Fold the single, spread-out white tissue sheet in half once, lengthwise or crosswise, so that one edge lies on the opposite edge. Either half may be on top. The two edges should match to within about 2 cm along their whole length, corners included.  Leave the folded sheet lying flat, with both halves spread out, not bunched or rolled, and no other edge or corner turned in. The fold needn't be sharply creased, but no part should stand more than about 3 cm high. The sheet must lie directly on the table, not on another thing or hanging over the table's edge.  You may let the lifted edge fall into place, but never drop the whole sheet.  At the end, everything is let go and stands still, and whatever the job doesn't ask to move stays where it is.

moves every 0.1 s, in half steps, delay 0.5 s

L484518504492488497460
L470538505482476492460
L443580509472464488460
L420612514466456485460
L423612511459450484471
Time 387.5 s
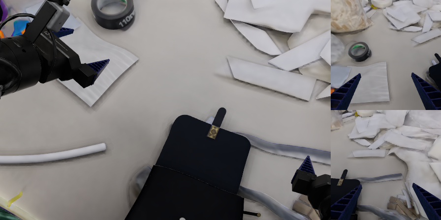C568 R575667289523561576595501470104e539660191 L460665351554558561574502433104e398652257

L439596509457444483487
L456582509456442481500
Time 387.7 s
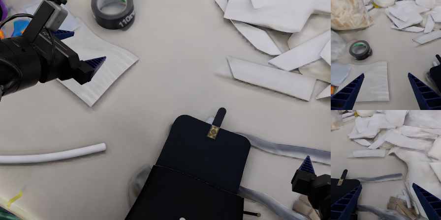C568 R575667289523561576595501470104e539660191 L458667352552559562578498437080e399653256

L461582505453440480500
L466574507453440480500
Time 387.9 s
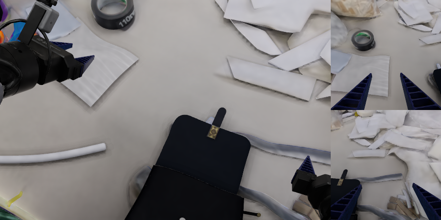C568 R575667289523561576595501470104e539660191 L451676353546563562585488449051e401654254

L474570504453440480500
L482560503458444480500e520486550
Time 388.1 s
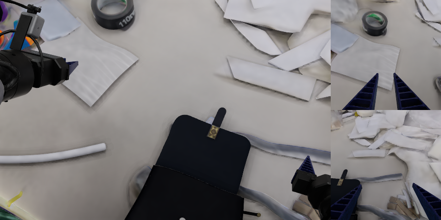C568 R575667289523561576595501470104e539660191 L442689355536572560593473476030e405656254

L487556499460448481500e513482551
L487546499464456486500
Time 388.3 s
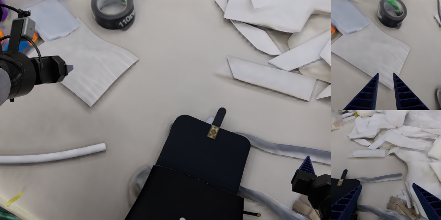C568 R575667289523561576595501470104e539660191 L439696355530577556594466496030e408657256

L492540501469462486500
L494530502479474491500
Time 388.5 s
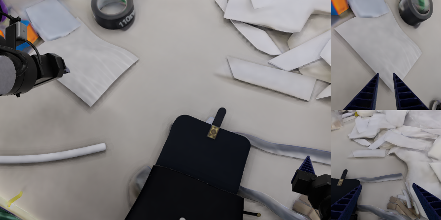C568 R575667289523561576595501470104e539660191 L435703356525584548589461524030e412656261

L496524500488486496500
L497516499495494498500
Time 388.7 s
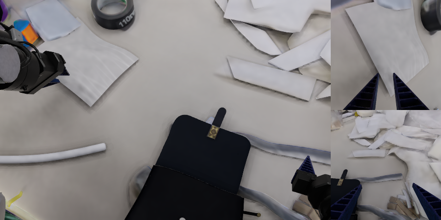C568 R575667289523561576595501470104e539660191 L434709356522589540578459547030e414655266

L496508501
L496504501
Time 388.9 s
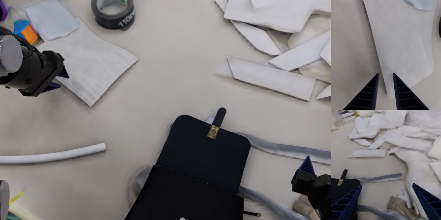C568 R575667289523561576595501470104e539660191 L433715356522593530565463567030e416653271

hold
hold
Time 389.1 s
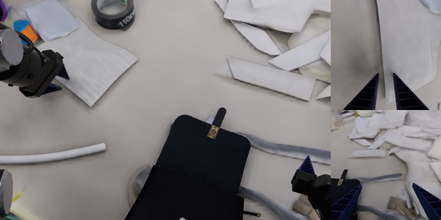C568 R575667289523561576595501470104e539660191 L432718355522594526560466572030e417652274

hold
hold
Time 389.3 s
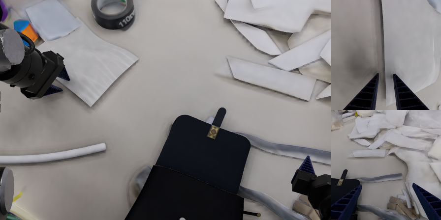C568 R575667289523561576595501470104e539660191 L432719355522594526559466573030e417652274

hold
hold
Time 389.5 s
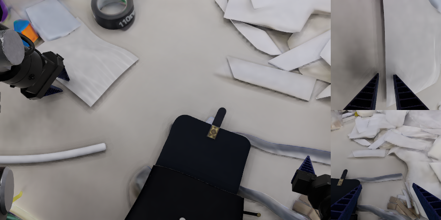C568 R575667289523561576595501470104e539660191 L432719355522594526559466573030e417652274

hold
L503500497500500500470
L506500493500500500470
L506502493500500500484
L504504494498500501495
L503504497498500501495
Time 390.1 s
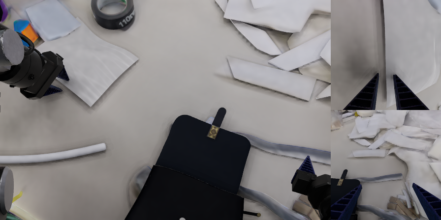C568 R575667289523561576595501470104e539660191 L432719355522594526559466573030e417652274

L503504497498500501495
L503502497
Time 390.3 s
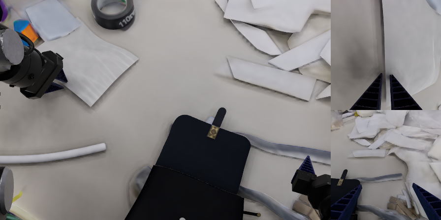C568 R575667289523561576595501470104e539660191 L432718356522594527559465572006e417652274

L503502497
hold
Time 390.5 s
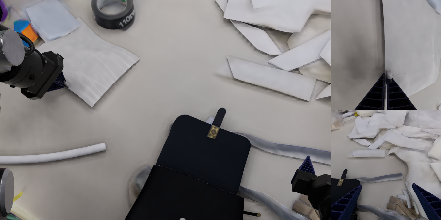C568 R575667289523561576595501470104e539660191 L432718355522594527559465573006e418652274

hold
hold
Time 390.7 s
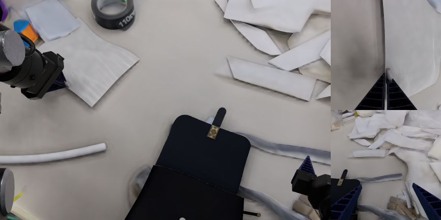C568 R575667289523561576595501470104e539660191 L432719355522594527559466573006e418652274

hold
L493486483
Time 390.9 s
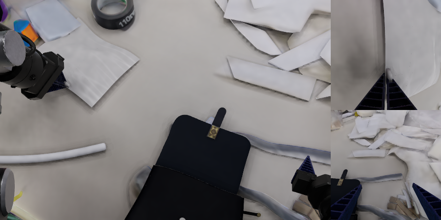C568 R575667289523561576595501470104e539660191 L432719355522594526559466573006e418652274

L486470469
L476464460
L472460457
L470460451
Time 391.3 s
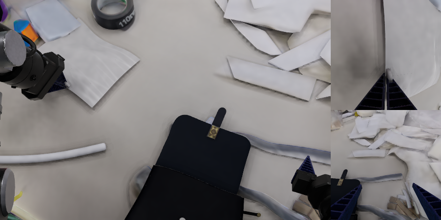C568 R575667289523561576595501470104e539660191 L433719355522594526559466573006e418652273

L470458450e450504455
L466460447505502496495e441502443
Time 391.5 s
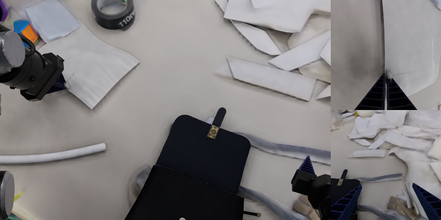C568 R575667289523561576595501470104e539660191 L432717353521594526560467573006e417653272

L458462443507502497495
L469458459
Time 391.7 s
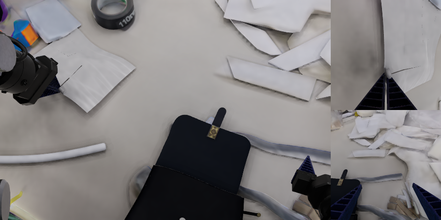C568 R575667289523561576595501470104e539660191 L429712347521594526560467573006e415655267

L482452477e453484484
L504460511499502503495e456474519
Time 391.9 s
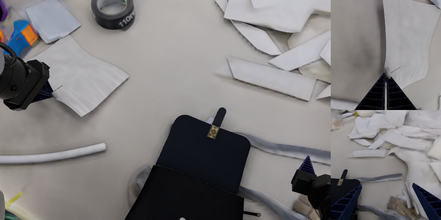C568 R575667289523561576595501470104e539660191 L427709343522594526559466573006e412656264

L516478530495502508495
L539494545489502511500
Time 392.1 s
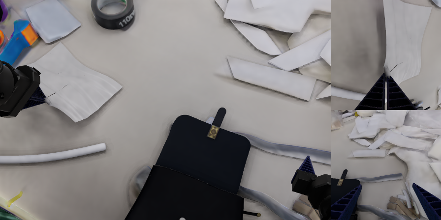C568 R575667289523561576595501470104e539660191 L423704336524593528559463572006e406656257

L542504552484502515500e505462590
L545518553482502515500e509454593
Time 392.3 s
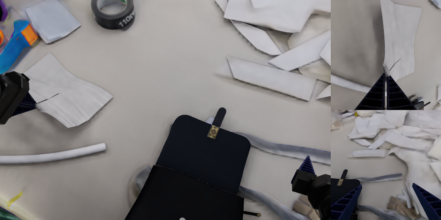C568 R575667289523561576595501470104e539660191 L422700333525593528558463572006e404655255

L537532552482502515500
L538540547482500514500
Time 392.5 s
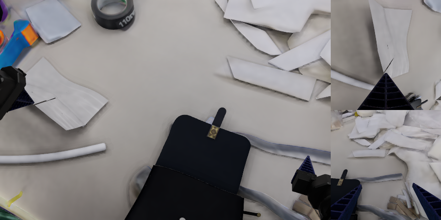C568 R575667289523561576595501470104e539660191 L423697336522594526559465573000e401653260

L535538546485500512500
L534530543490500508500e546458562
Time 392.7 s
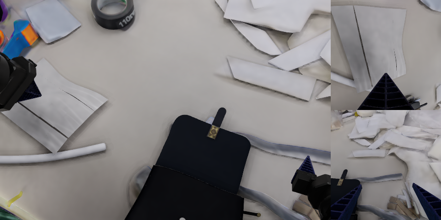C568 R575667289523561576595501470104e539660191 L428697341518596521561473574000e402649268

L533522541493500505500e541458550
L528518543
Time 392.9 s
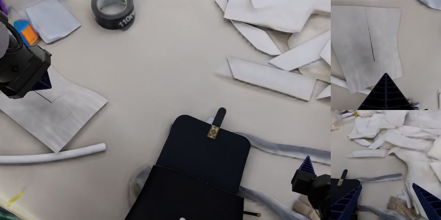C568 R575667289523561576595501470104e539660191 L432700346512598514563481575000e405645277

L531516541
L520510522
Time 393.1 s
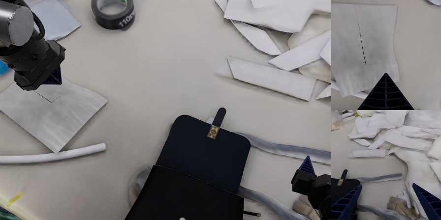C568 R575667289523561576595501470104e539660191 L436704351508599509563488576000e410642285

L507502506
hold
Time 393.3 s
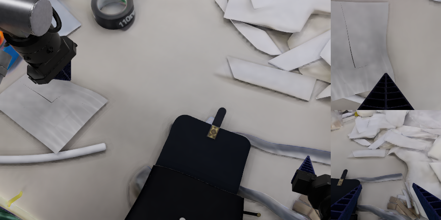C568 R575667289523561576595501470104e539660191 L439707355506600507564491577000e415637290

hold
hold
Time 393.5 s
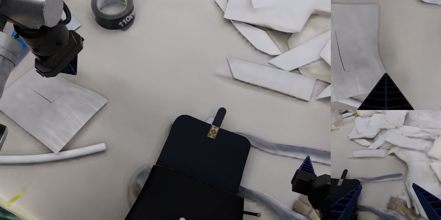C568 R575667289523561576595501470104e539660191 L442708359506600507564491577000e419635293

L479502474504500499529
L460504447507498495529
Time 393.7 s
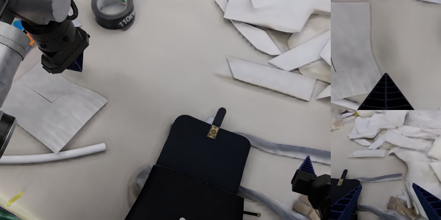C568 R575667289523561576595501470104e539660191 L444709360506600506564492577000e422633296

L421508396508498493520
L399500363512498491500
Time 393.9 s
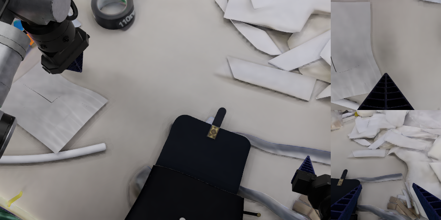C568 R575667289523561576595501470104e539660191 L443709360506600506564492577000e421633295

L403504373514496492500
L431504405515498490500e413512364
L454510432513498490500e440500390
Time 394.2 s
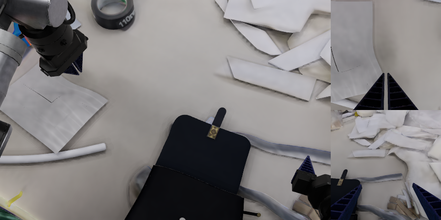C568 R575667289523561576595501470104e539660191 L440710355507599508563489577025e414639288

L454516443512498493500
L474520461512498491500
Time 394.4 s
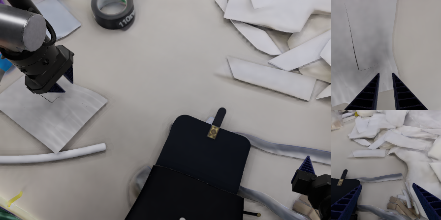C568 R575667289523561576595501470104e539660191 L430710341511599512562484577028e403645274

L479524469510496492500
L490522485506498493500
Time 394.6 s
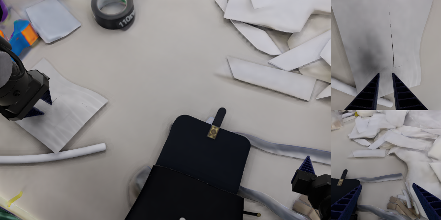C568 R575667289523561576595501470104e539660191 L424711331515597518561477576028e393648260

L491522488
L497514497
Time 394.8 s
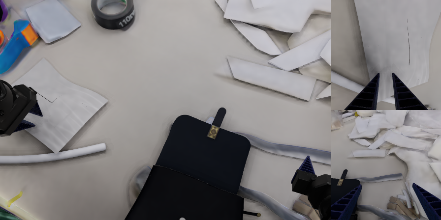C568 R575667289523561576595501470104e539660191 L419712326517596522560472575028e389648250

L500512496
L502506499
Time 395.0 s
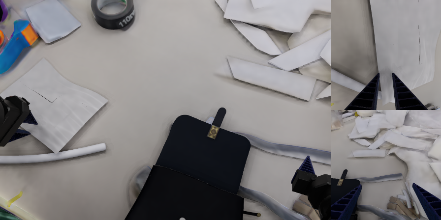C568 R575667289523561576595501470104e539660191 L417714323519595525559469575028e388648244

hold
hold
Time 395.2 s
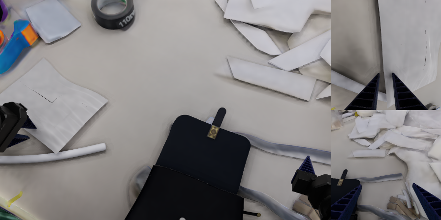C568 R575667289523561576595501470104e539660191 L416717322520594527558466574028e388649241

hold
L500500500502500499472
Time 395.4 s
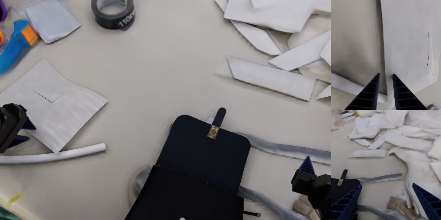C568 R575667289523561576595501470104e539660191 L416718322520594527558466574028e388649241

L500500500502500499472
L499500498500500500486
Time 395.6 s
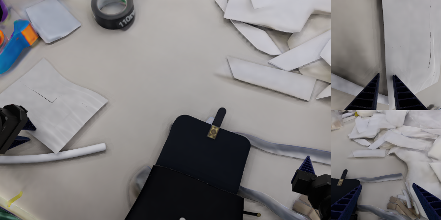C568 R575667289523561576595501470104e539660191 L416718321520594527557466575028e388649241

L500500500500500500493
L500500500500500500493
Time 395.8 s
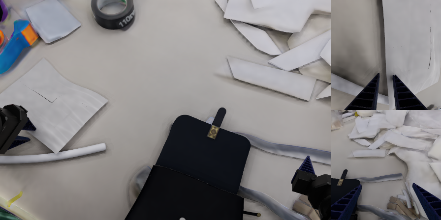C568 R575667289523561576595501470104e539660191 L416718321520594527557466575028e388649240

L500500500500500500493
hold
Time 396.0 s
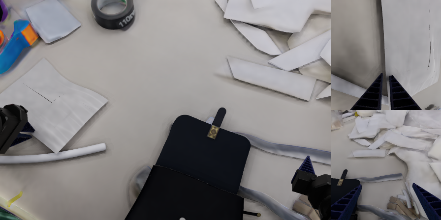C568 R575667289523561576595501470104e539660191 L416718321521594527557466574008e388649240

hold
hold
